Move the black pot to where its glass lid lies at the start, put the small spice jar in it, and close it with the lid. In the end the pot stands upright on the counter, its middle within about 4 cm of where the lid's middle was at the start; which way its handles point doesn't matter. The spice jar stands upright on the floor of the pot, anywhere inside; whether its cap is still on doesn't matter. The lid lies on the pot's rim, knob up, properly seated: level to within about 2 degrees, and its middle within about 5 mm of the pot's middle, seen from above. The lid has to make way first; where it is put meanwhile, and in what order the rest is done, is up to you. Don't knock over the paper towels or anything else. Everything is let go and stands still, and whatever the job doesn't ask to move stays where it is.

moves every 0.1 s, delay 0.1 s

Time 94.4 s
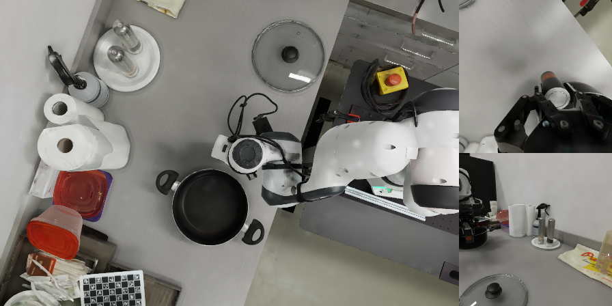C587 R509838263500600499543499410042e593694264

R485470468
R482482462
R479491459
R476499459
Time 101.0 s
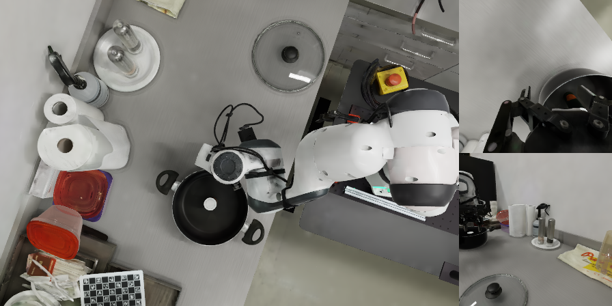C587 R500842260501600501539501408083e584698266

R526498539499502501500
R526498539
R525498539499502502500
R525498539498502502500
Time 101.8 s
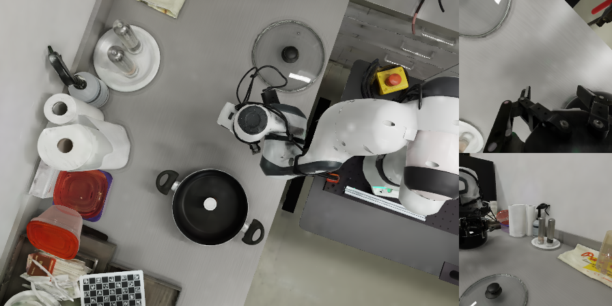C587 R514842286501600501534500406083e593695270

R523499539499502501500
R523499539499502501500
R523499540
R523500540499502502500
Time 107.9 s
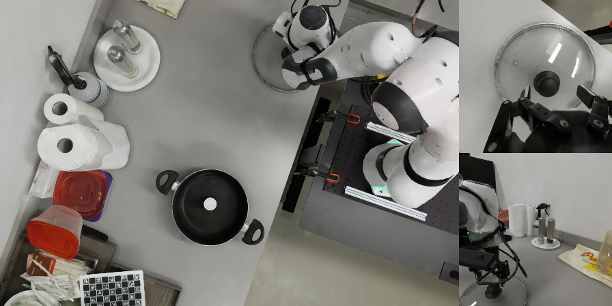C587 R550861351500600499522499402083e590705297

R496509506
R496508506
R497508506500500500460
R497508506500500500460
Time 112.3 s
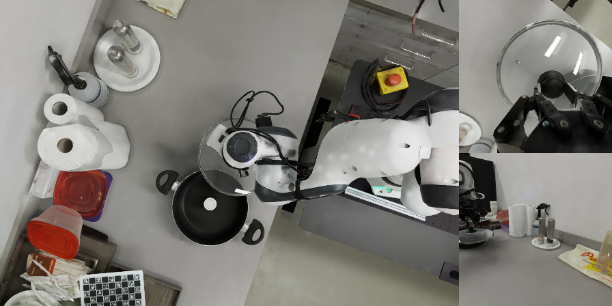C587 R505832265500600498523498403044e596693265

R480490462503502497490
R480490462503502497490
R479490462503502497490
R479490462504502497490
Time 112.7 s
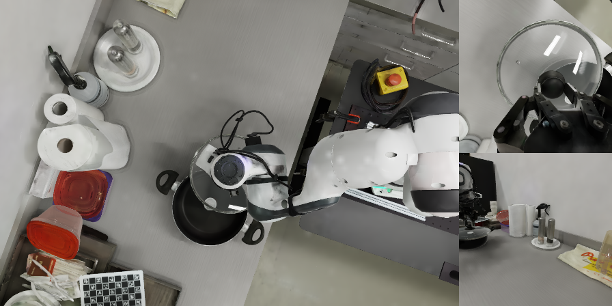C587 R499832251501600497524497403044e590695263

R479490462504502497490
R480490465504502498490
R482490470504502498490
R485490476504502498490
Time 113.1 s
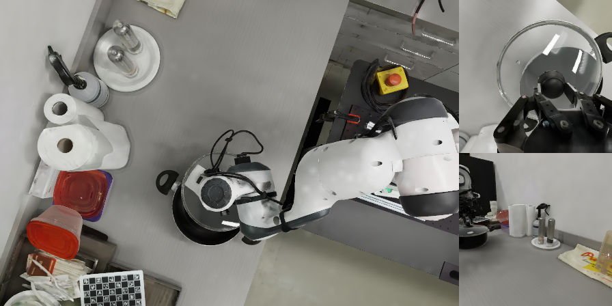C587 R492832238502600497523496403044e585698261

R488490482505502498490
R490489487505502498490
R493489491505502498490
R495488494505501498490
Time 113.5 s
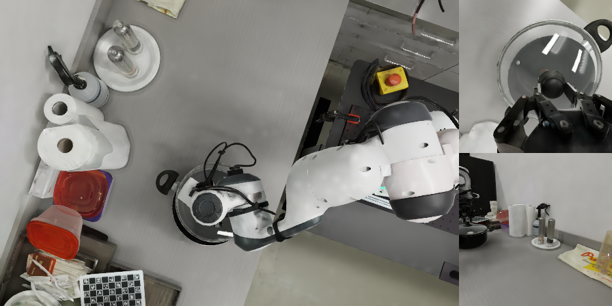C587 R488833230502600496523496403044e580700260

R496488496505501498490
R497487496505501499490
R497487496505502499490
R498487496505502499490
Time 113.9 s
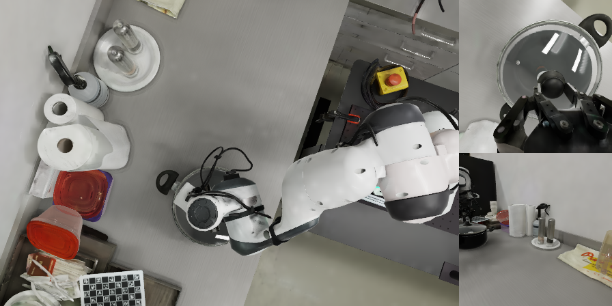C587 R486833227503600496523496403044e578702259

R499487498505502499490
R500488501505501499490
R501488503505501499490
R502488505505501498490
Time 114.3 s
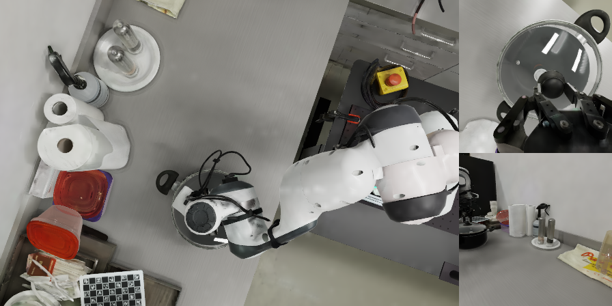C587 R485833225503600496523495403044e577702259

R502487505505502499490
R502487505505502499490
R502488504505501499490
R503490504504501499490
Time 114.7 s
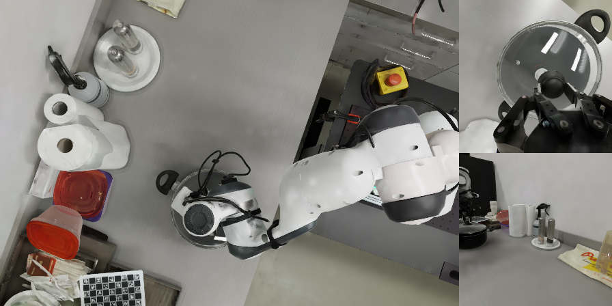C587 R485832226504600498522497403044e577702259

R504492504
R503495504
R503497504
R502500503
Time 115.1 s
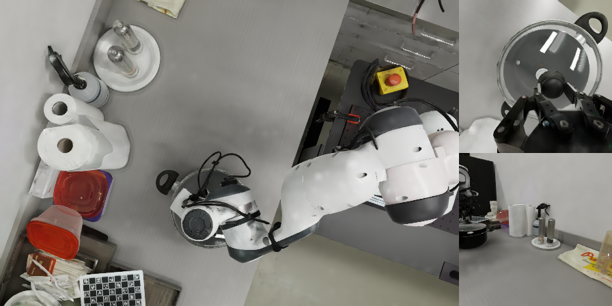C587 R485830226504600501522500402044e578702258

R503501501
R503502500
R503502500
hold
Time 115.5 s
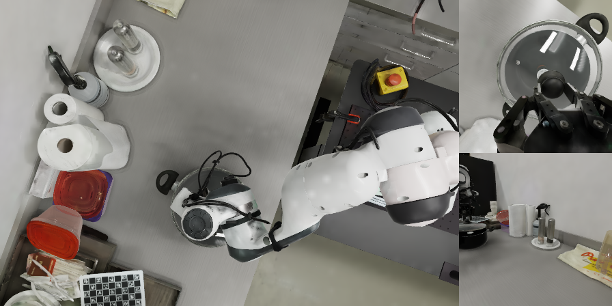C587 R486830227504600501521500402044e579701258

hold
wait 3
R498509499
R497517498
R496520498
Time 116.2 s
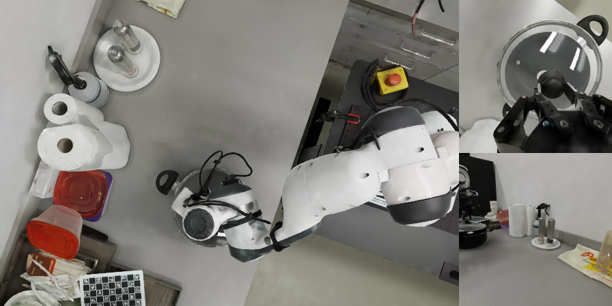C587 R487830227505600502522501402044e579701258

R495522497
R494523496
R493518496
R493514496
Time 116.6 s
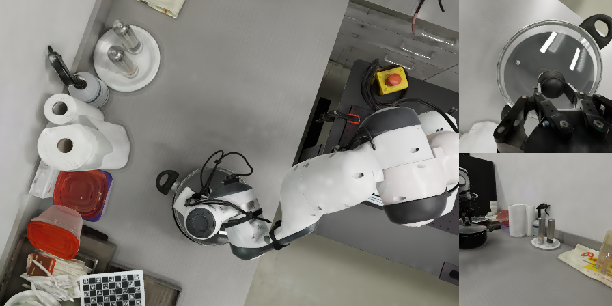C587 R487834227505600502522501403044e577702258

R491510495
R489508495
R488507495
R487507495
R486507494
R486508494
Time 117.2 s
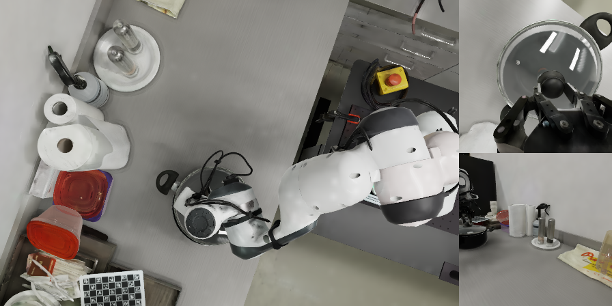C587 R487835227505600502522501403044e576703258

R486510494
R486512494
R486514495
R486515495
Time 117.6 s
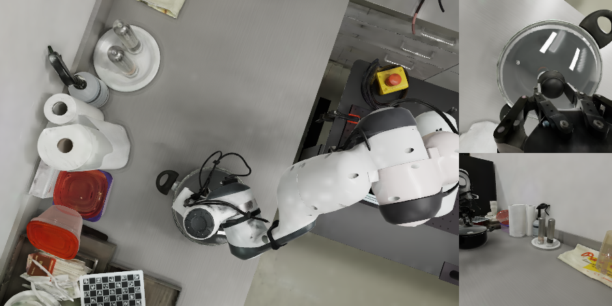C587 R486835227504600502522501403044e576703258

R487514495
R488512495
R488510495
R489508495
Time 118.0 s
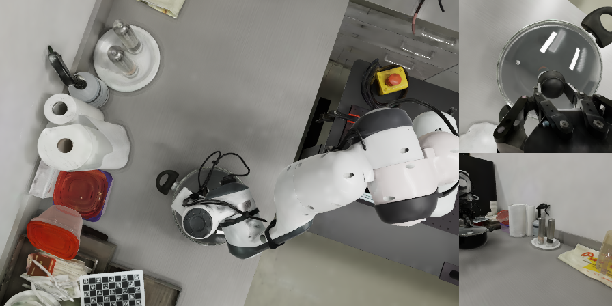C587 R485837227505600502522501403044e574704258

R489508495
R490508495
R491508496
R493506497
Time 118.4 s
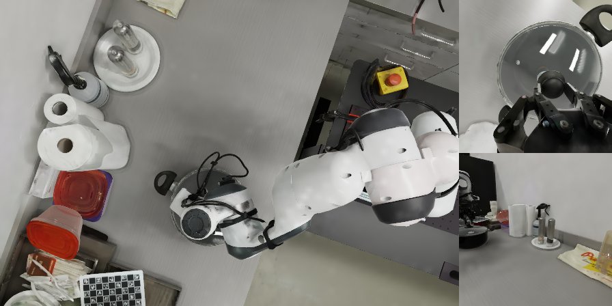C587 R484837226504600502522501402044e573705258

R497506498
R499506499
R501505499
R503503500
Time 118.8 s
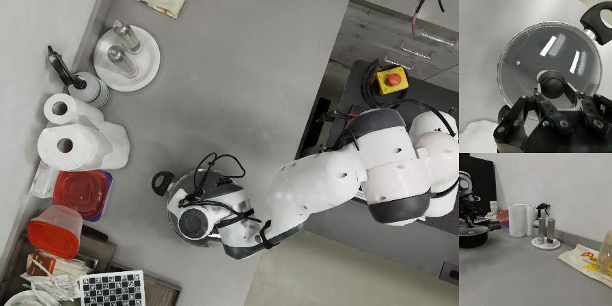C587 R482838225503600501522500402044e572706258

R503503500
R503503500500500500527
R503503500500500500527
R503503500500500500527
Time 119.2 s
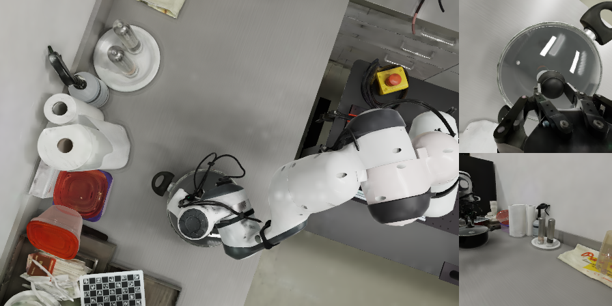C587 R482838225503600501522500402048e572706258

R505503501500500499519
R506502502500500499510
R505500502
R504499502
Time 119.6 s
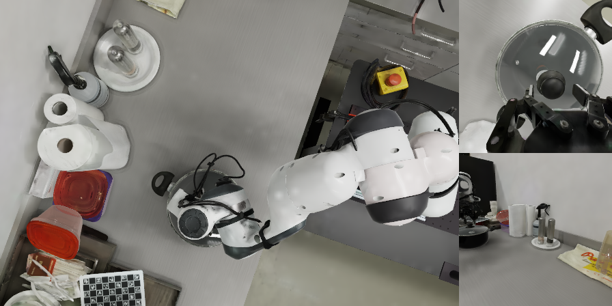C587 R481839225503600501522500402071e571707258

R504499501
R504499501
R504499501
R504499501
R503498501
R502498501
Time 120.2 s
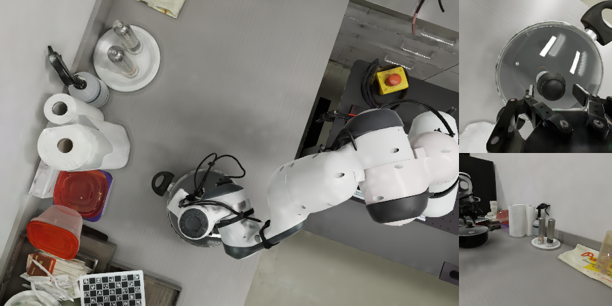C587 R482840225504600501522500402071e571707258

R500483501
R499469500
R503449501500500501500
R508434501499500501500
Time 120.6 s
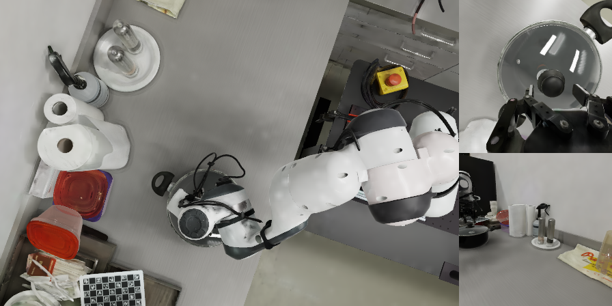C587 R481836225502600501521500402071e573705258

R514439501499499501500
R518449502
R518471503
R515487502
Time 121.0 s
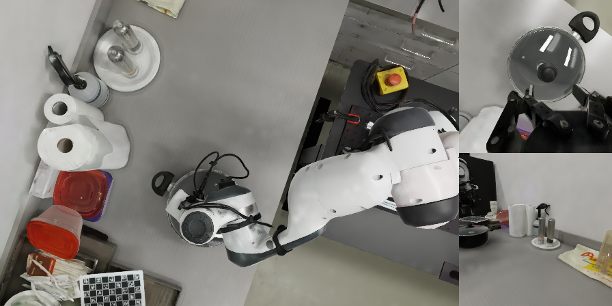C587 R482819226498600501520501402071e583699257

R511497501499499498500
R508501500498499497500
R505500499498499498500
R503499498498498498500
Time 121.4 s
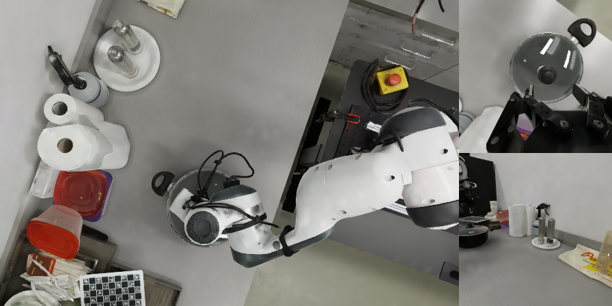C587 R484817226499600501520501402071e586697257

R502498498
R502498499
R502498499
R501498500
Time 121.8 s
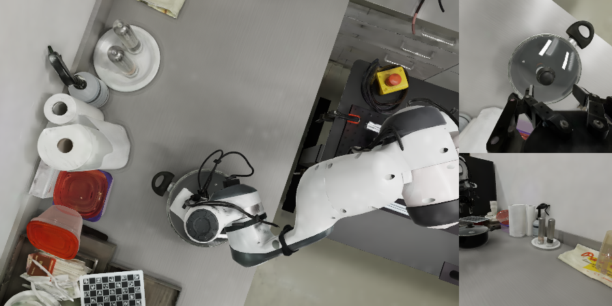C587 R485817226500600500522500402071e586697258

hold
hold
hold
hold
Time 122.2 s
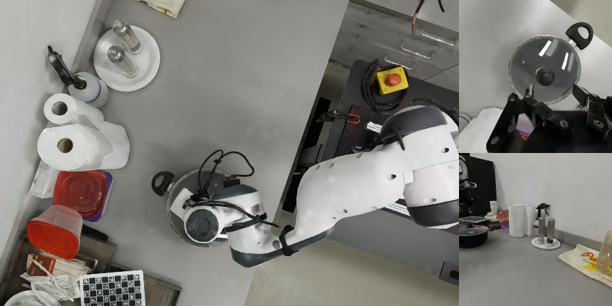C587 R485817226500600500522500402071e586697258

hold
hold
hold
hold
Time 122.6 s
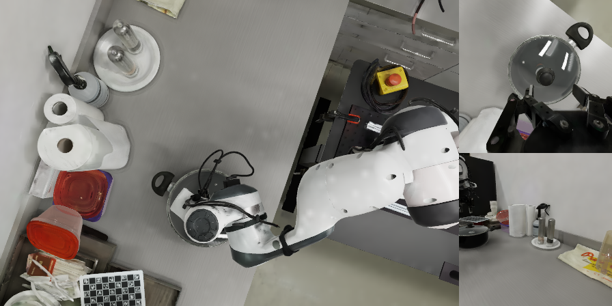C587 R485817226500600500522500402071e586697258

hold
hold
hold
hold
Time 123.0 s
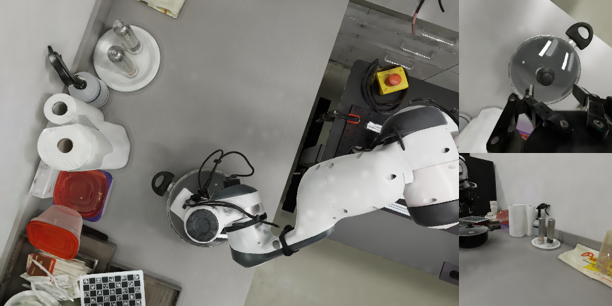C587 R485817226500600500522500402071e586697258

hold
hold
hold
hold
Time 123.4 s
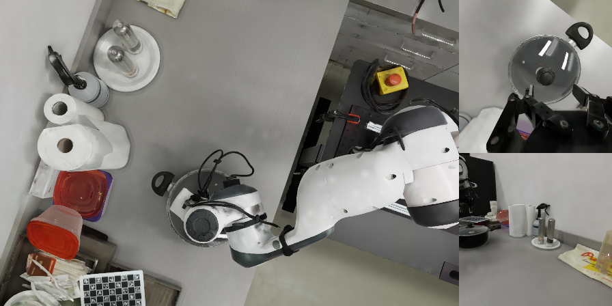C587 R485817226500600500522500402071e586697258

done
